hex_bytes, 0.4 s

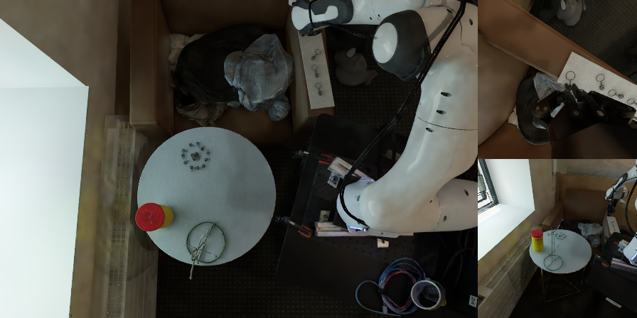R 249 1043 658, -1 100 2, 52 2 -85, 15. Camera 1011, 0 99 15, 100 0 0

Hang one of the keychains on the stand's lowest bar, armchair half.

5F99617257FC806A2CFFE
